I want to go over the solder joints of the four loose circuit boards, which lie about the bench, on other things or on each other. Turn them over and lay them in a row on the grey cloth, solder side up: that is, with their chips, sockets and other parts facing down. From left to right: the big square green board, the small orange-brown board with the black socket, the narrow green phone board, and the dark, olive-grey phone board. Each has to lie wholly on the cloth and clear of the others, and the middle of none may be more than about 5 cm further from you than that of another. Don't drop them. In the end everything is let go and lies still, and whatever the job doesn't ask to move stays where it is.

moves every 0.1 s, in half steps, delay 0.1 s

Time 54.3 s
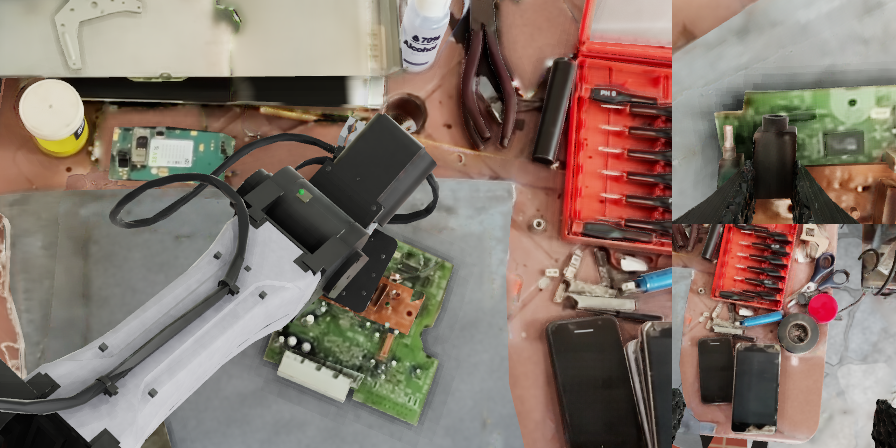C572 R603645289500589545600500499094 L515716309514597521589498454019

L500498502500500500482
L500498500500500500482
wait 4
R491504502499500506500 L500488502
R483508505498502512500 L500480502
R462518509497502526500 L501462504503502493490
R440528515497504538500 L503446507507506487490
R421536520495504550500 L506432509513514476490
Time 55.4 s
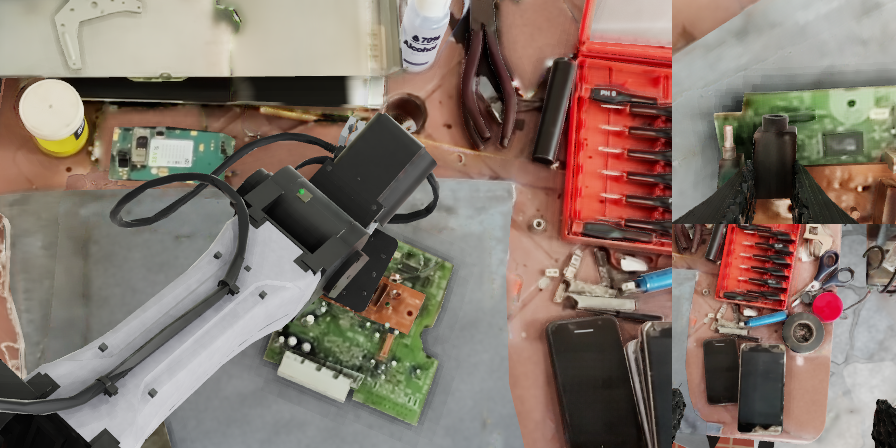C572 R601647289497590544600504497094 L515715309514597521588497453019

R412534526497504557500 L506420513519518465490
R409530532499504559482 L508412522527520456490
R404528533501506561482 L516408532532524449490
R402524532502506564477 L526408535534526447490
R402520532502506564486 L530410534535528446490
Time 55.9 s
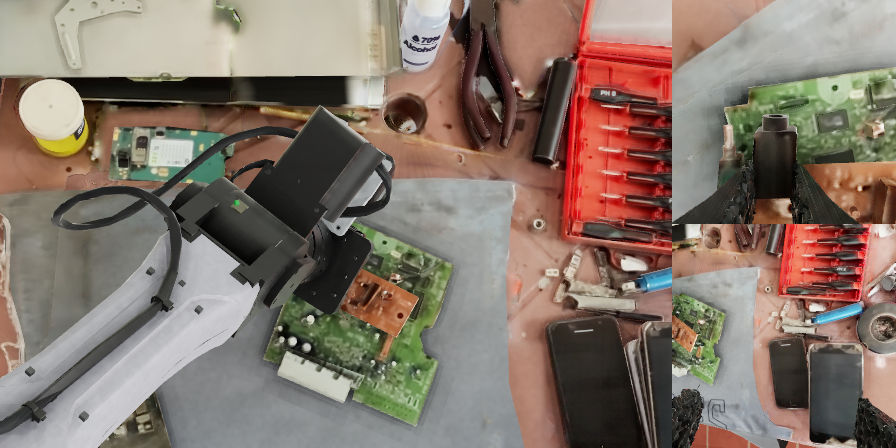C572 R588656292472588540594533492074 L513710309531592524582486444019

R404512533504506564492 L532408535535528444490
R402506532506506564500 L533404533537530442490
R403502530508506565500 L533400533539530442490
R403498528508506565500 L533396533539530442490
R403490528510504563500 L533394531542530441490
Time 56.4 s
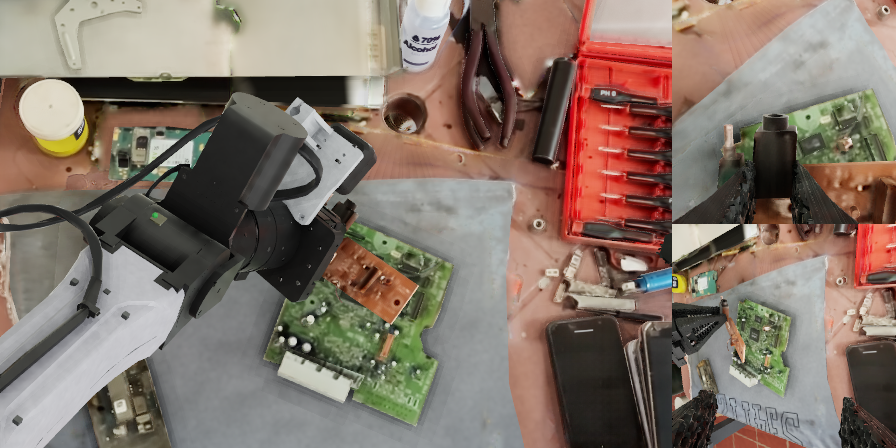C572 R573666296447576537576562483063 L515705313558577527568473432019

R405488531510504563500 L529392528542530441490
R405486531510504565500 L526392525542530441490
R406484533512506565500 L526390523544532441490
R408478534512504565500 L525392521544532441490
R408472534514504566500 L523404519541532443490
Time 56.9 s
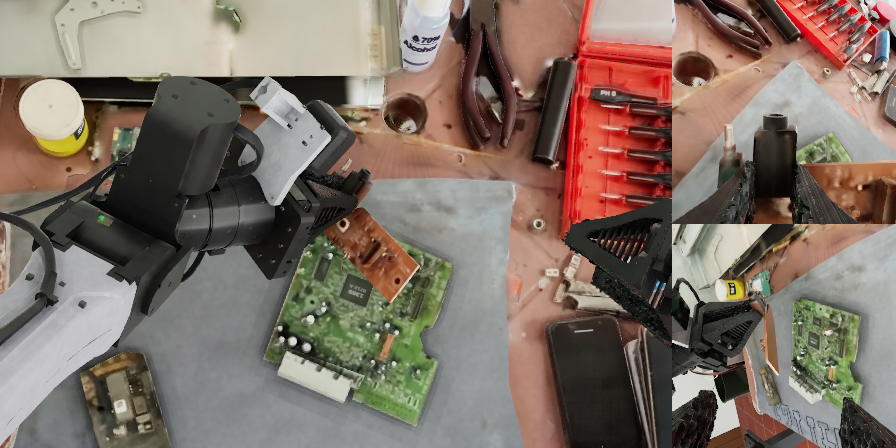C572 R557676300427556539551583475063 L517696317580553527549466420019

R410468536516504566500 L520418514539532444490
R412474536514504566500 L516434511534532447490
R416476537512504565500 L511440506532532449490
R424468535513504559500 L507438505529530453490
R440452527519504550500 L506438501528524459490
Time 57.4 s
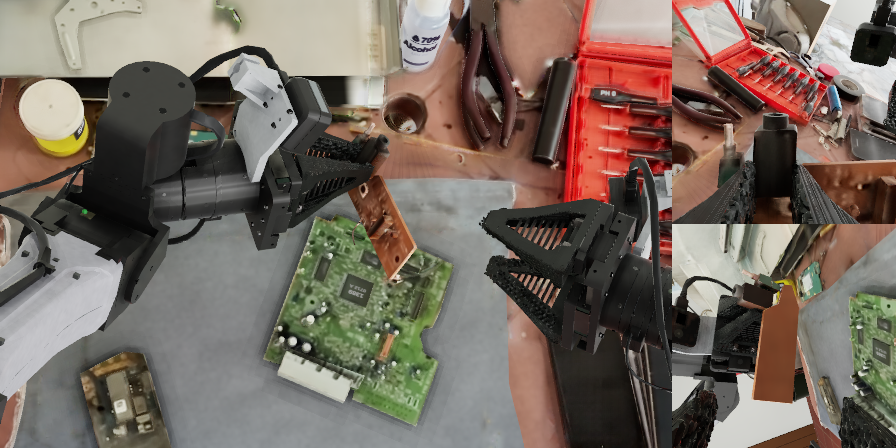C572 R542684304415531543519593469063 L520689321595523520527470409019

R450446525520504545500 L504438501525520464490
R461450521521506539500 L504436501524518468490
R466462516516504534500 L499442504524516472490
R474470509513504527500 L497446507521512475490
R478468508514504523500 L497450507518510479490
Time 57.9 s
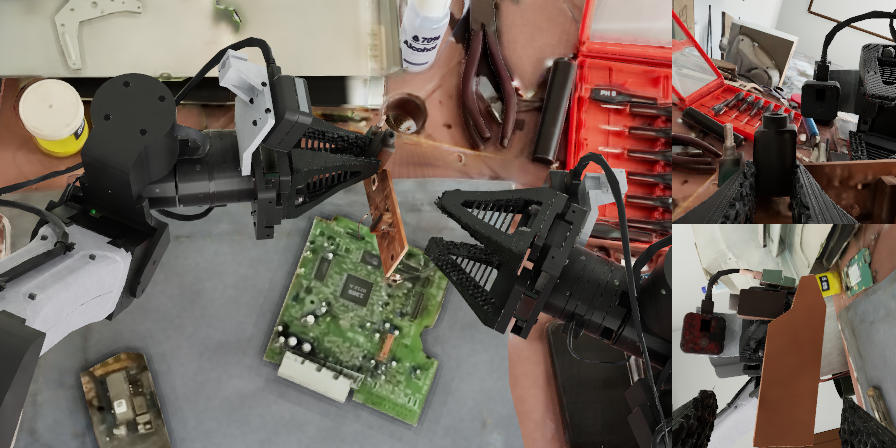C572 R533683308411512545497595470063 L522685321599504512512473404019

R483470505513504519500 L497454506515508485490
R483478503511504516500 L497458506515506485490
R483484503509504516500 L495464505515506487490
R483488503507502516500 L495468507513506486490
R487488502508502514500 L495472507510504488490
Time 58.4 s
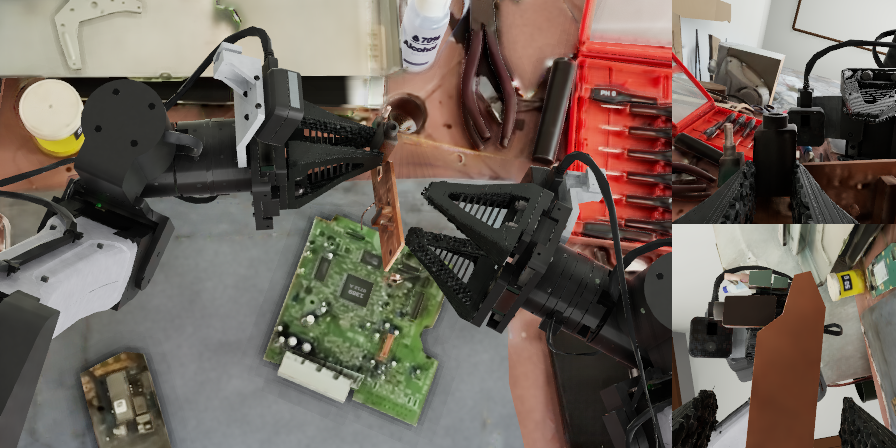C572 R529683309412503547488595472063 L522682322600496507506478403019

R492482500508502512500 L495472507510502490490
R494478499511502508500 L493474507510502492490
R494478499509502506500 L493476507507500493490
R494484499507500503500 L492478509507500495490
R496486497507500503500 L494480509505500495490
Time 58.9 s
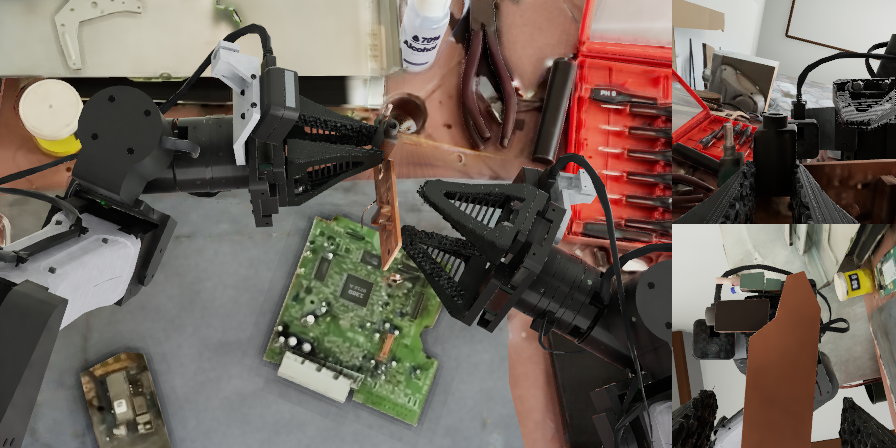C572 R528682309412499547485595473063 L522681322600493505504480402019

R496488499507500503500 L495484507505500497490
R498492500 L497490504
hold
hold
hold
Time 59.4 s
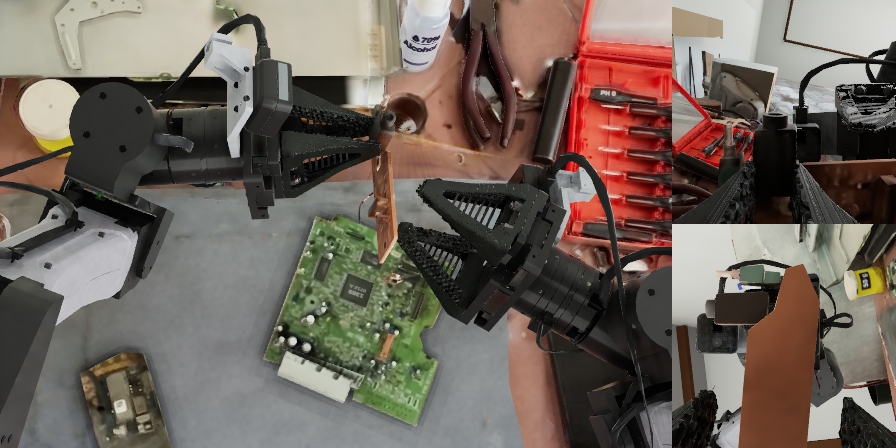C572 R528680309412496547483596476063 L521678322599491505503482402019

hold
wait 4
R491498504496502499500
R482496507
R478494510494502499500
R481492513494504499500
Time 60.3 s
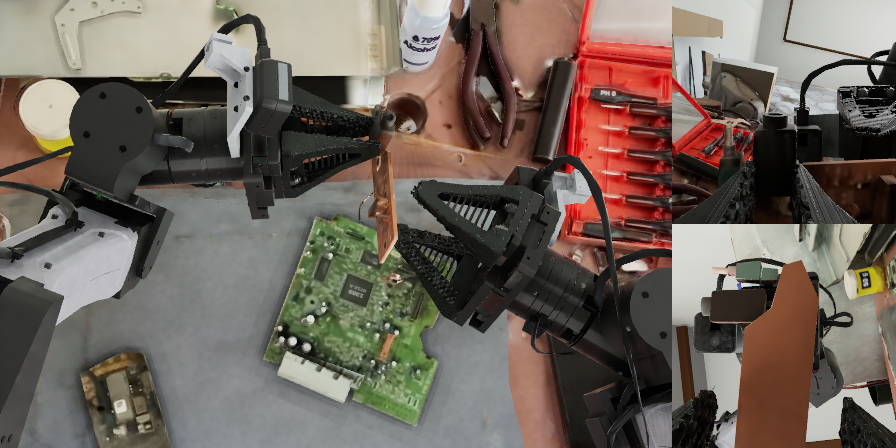C572 R527681309412497547483595476063 L521678322599491504503482402019

R484490517
R484490517
R484488519
R482488519
R487492516
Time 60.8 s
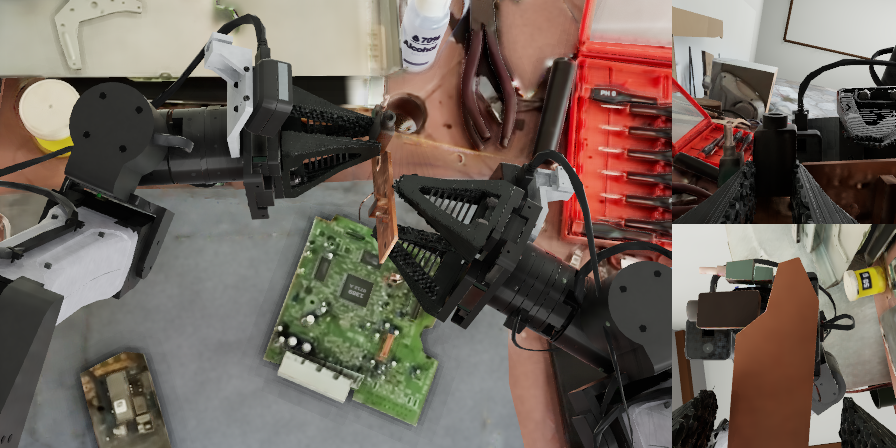C572 R523680310413497549483595475063 L521678322599491504503482402019

R492498513
R496502511
R496502511
R496500509
R496500509
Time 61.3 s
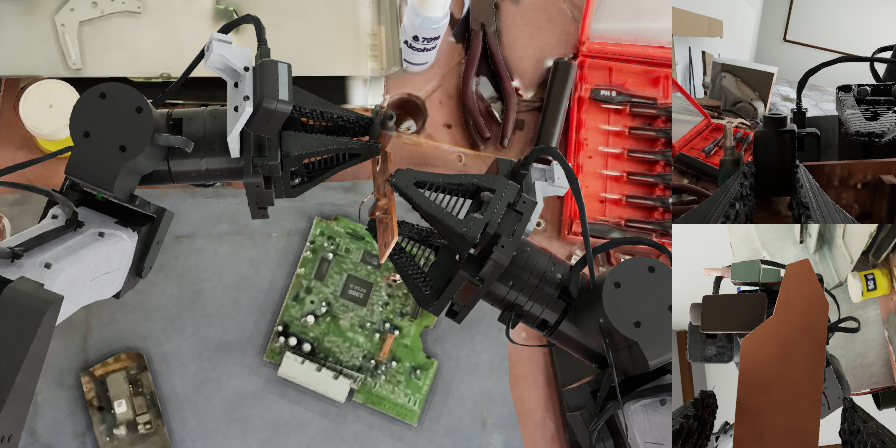C572 R522680311413497549483595475063 L521678322599491504503482402019

R497500507
R499500504
hold
hold
hold
